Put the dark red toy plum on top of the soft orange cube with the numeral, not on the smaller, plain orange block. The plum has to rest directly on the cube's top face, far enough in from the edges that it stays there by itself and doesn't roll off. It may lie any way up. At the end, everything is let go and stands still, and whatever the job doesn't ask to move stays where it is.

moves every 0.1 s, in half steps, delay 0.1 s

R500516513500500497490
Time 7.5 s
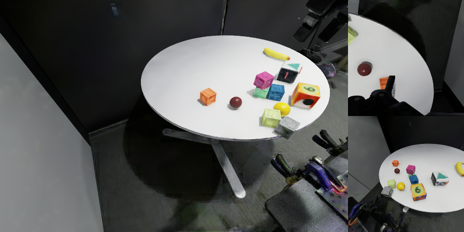C546 R565541329469595507414475455088e665471235

R499532527499500494490
R499560553497500490492
R500584576497500488500
R498610600497500485500
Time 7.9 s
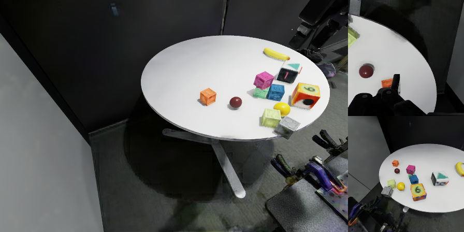C546 R565545332471595507413476456078e663469238

R496630616498498483500
R493642626496498482500
R492644631496498482500
R487642634494496482500
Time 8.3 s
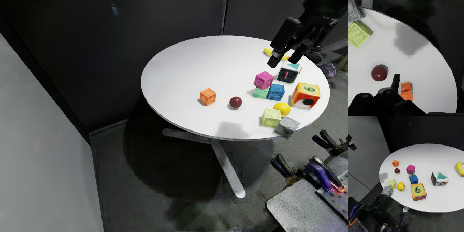C546 R566563345478597506411483458078e650462252

R483640636495496484500
R480642639494496485500
R480644639494496485500
R481646642494498485500
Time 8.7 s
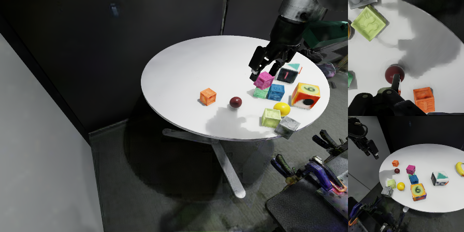C546 R567583362487599504410489459078e636459276

R482646643494498485500
R483634633497500485500
R482622621497502485500
R483596601498504486500
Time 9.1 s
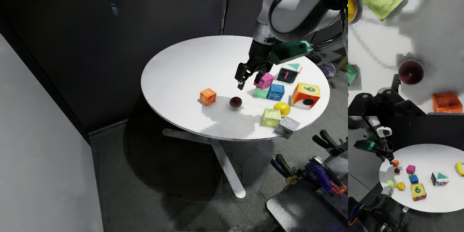C546 R566603378494600500410495457078e624466301

R482574585499504489500
R485544559501502493500
R488520539501502493500
R492504524
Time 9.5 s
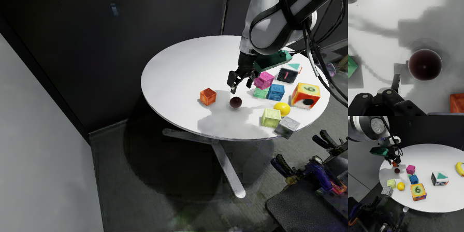C546 R565615388498600499409498458078e618475314

R493494515
R497492510
R501494508
R502496507
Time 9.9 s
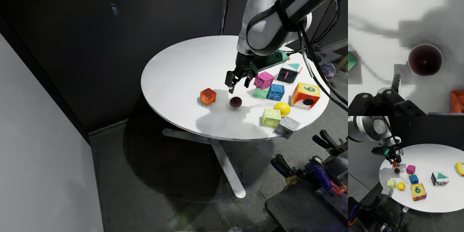C546 R564615390499600500409499458078e617476315

R502498504
hold
hold
hold
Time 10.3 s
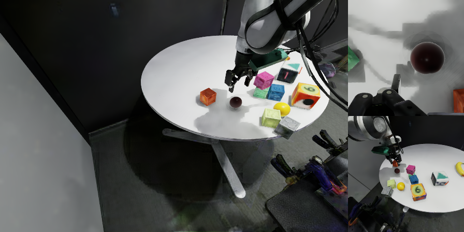C546 R564615391501600500409501459078e616476315

hold
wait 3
R499520502
R498542503
R498568503
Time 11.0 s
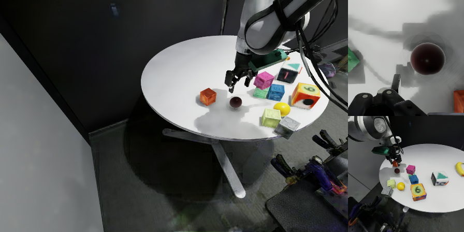C546 R565616390501600499409501459078e616477316

R494586508
R493588509
R491584511505500504500
R490568513505500504500
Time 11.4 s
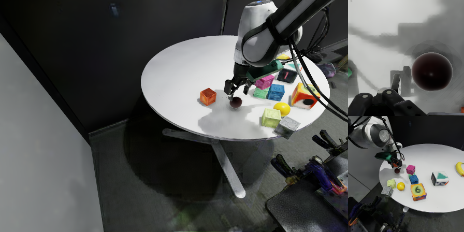C546 R565627390502600497409501458078e613481320

R490552513506500505500
R490534513506500505500
R491520511505500504500
R493510509505500504500
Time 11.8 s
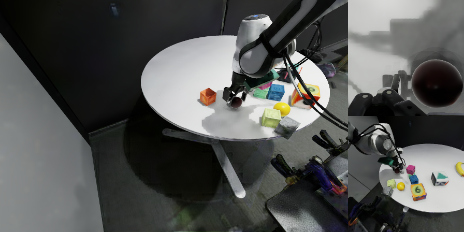C546 R565635390502600498409501458078e611486324

R494504508505502504500
R495502506505502504460
R496502505505500504460
R498502503505500504460
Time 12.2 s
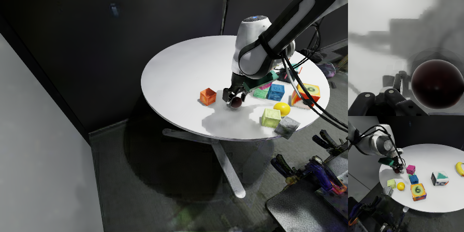C546 R565635390502600498409501458069e611487325

R498502503505500504460
R499502502505500504460
R499502502505500504460
R499502502505500504460
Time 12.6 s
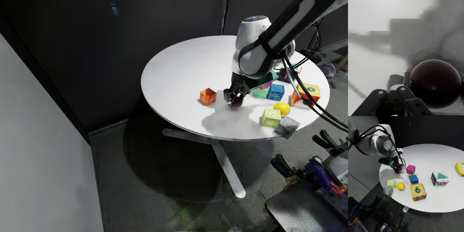C546 R565635390502600498409501458055e611487325

R499502502505500504490
R499486502505500504490
R503470500
R510440497
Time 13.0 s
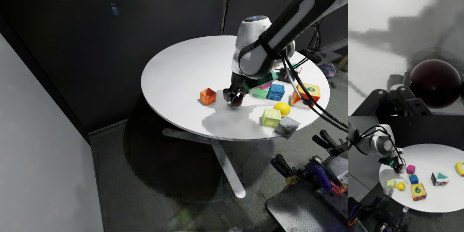C546 R564635391501600499409500458055e611486324

R514410495
R533372490
R549346482
R578340477
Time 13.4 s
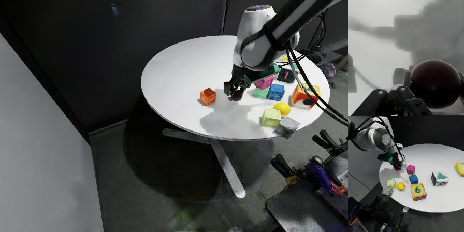C546 R564625393500600501409501459055e613482320

R602346473
R630376467494496501490
R649406464493496502490
R661442463495496504490
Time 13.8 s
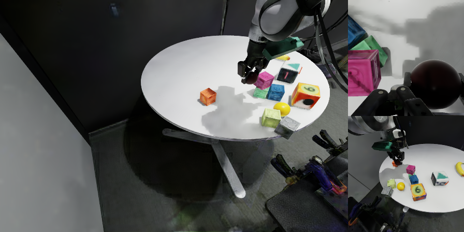C546 R577605394501600502408502460055e623471310

R663466462495496504490
R663482462495496504490
R659490464496494505490
R656494469498494506490
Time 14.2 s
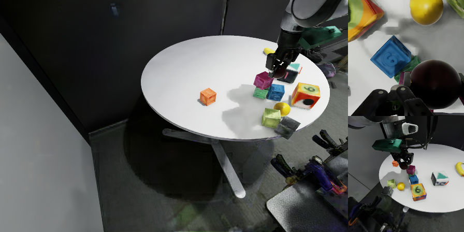C546 R602601393502600500408502461055e631465303

R652496474501494506490
R634498477501494506490
R616500481502494507490
R586500483502494507490
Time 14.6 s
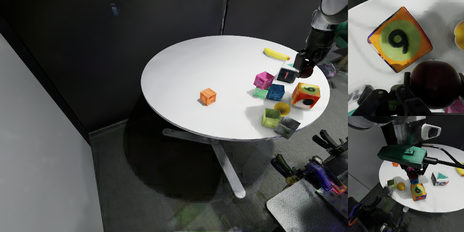C546 R626602391503600499408502461055e637464300

R564500486502494507490
R533498487504496505490
R513494490504496505490
R500494490504496505490
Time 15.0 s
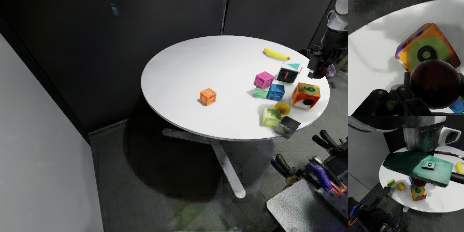C546 R636603390502600498408501461055e639463299

R497492490504494505490
R497492490504494505490
R497492490504494505490
R499492492502496504490
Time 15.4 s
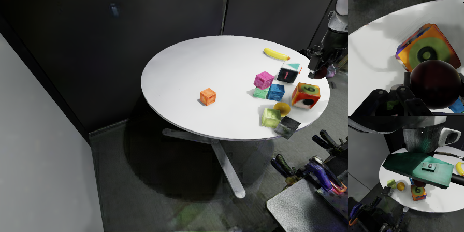C546 R636603390502600499408501460055e639463299

R499492494
R500496497
hold
hold
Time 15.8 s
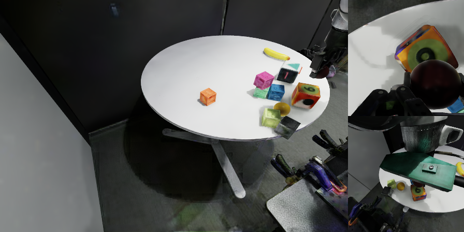C546 R637602389500600500409500458055e640463297

R497502500
hold
hold
hold
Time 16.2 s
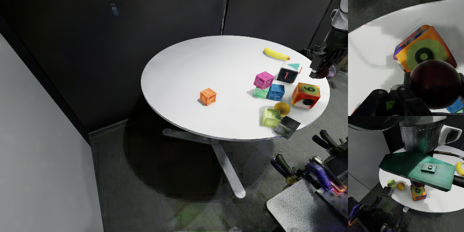C546 R636602389500600500409500458055e640463297

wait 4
R500520500
R498538499
R500558497
R500572497
R498570499
R500564500
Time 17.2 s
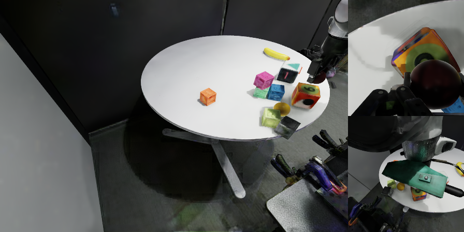C546 R636608388500600500409500459055e639464301

R500548503
R502536504
R501520506
R501510506
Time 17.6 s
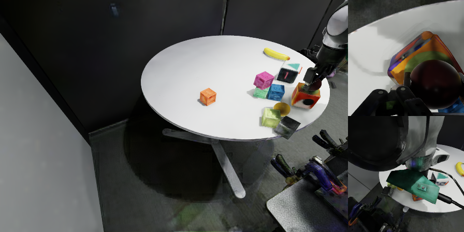C546 R636615387500600499409500459055e638466306

R499504507
R499502507
R499504507
R499502507
R501504506
R501504506
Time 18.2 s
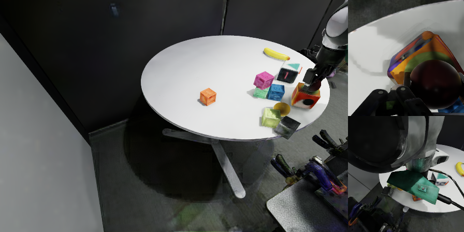C546 R636616387500600500409500459055e638467307

R501502506
R499502504
hold
hold
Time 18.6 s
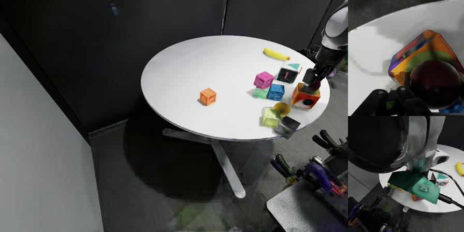C546 R636616388500600500409500458055e638467308

hold
R501498498500500500523
R501498498500500500523
R501498498500500500523
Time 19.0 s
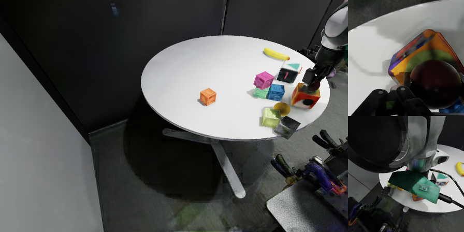C546 R636616388500600500409500458059e638467308

R501498498500500500516
R501498498500500500506
R501496498
R501488498
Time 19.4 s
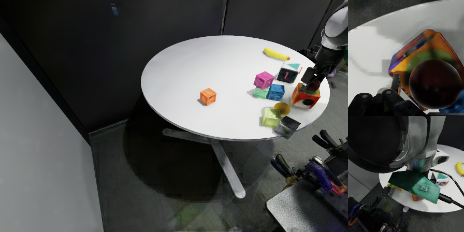C546 R636616388500600500409500458078e638467308

R500478497
R500444497
R501412496
R501374493497500500510
R504348488497500500510
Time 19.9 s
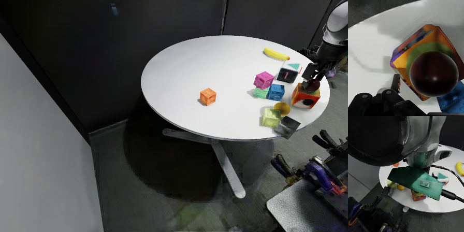C546 R635611390499600501409500458079e639465304

R507378485497500498507
R510420480
R512464479495502496500
R512492479495504496500
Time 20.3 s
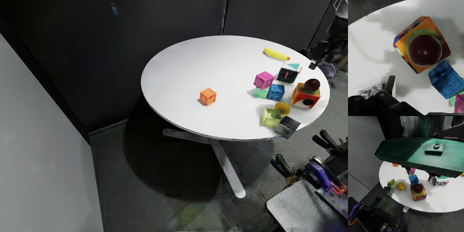C546 R635594391498600502410499457088e641461293

R513504480494504495500
R512504481494504495500
R509502485496504495500
R503500490
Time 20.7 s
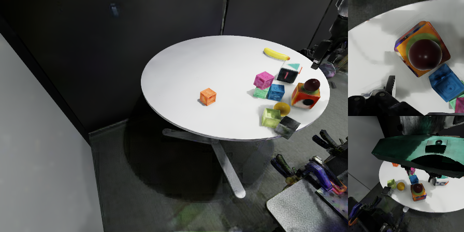C546 R636594389499600500409499458088e641461292

R498498493
R495496496
R497494498
R497494498
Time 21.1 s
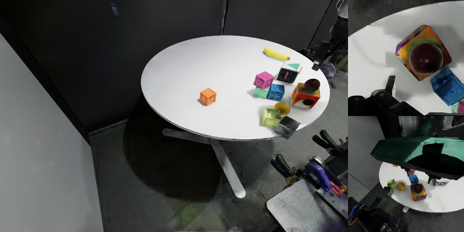C546 R636594388500600499409500459088e641461291

R498496499
hold
hold
hold
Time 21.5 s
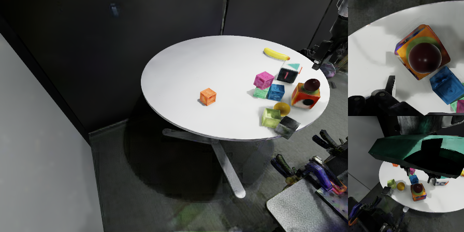C546 R636594388500600500409500459088e641461291

hold
hold
hold
hold
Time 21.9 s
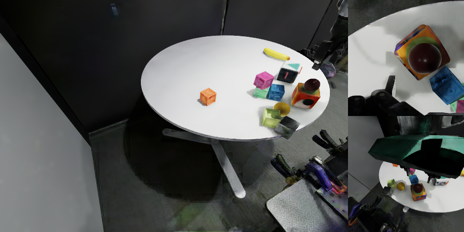C546 R636594388500600500409500459088e641461291

hold
hold
hold
hold
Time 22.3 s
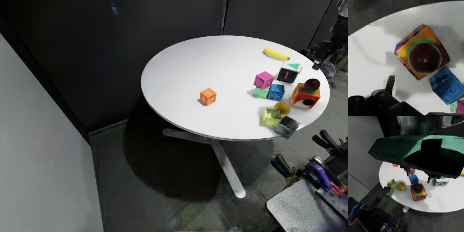C546 R636594388500600500409500459088e641461291

hold
hold
hold
hold
